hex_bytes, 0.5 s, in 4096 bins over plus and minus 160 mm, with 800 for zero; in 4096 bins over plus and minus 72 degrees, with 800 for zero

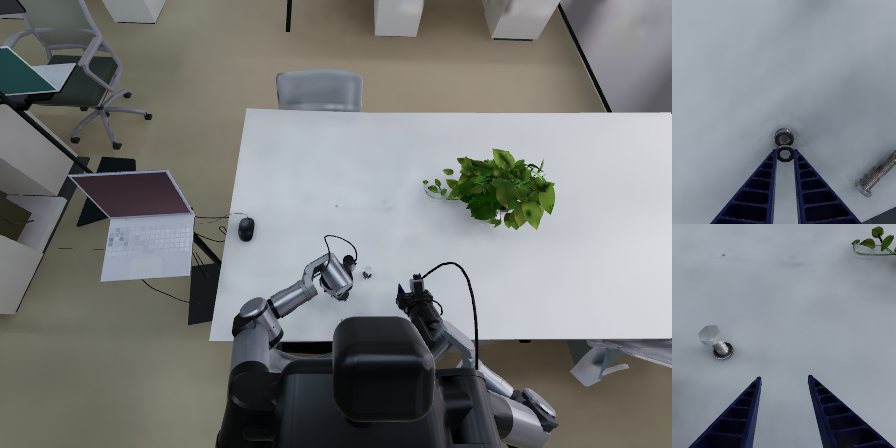R 270 1136 323, -14 57 81, 98 0 18, 46. L 6 1231 310, 4 100 4, 78 0 -63, 18. Camera 1256, 1 89 45, 100 -1 0

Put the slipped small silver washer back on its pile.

8008008008008008008C88737F6829800800800DC4
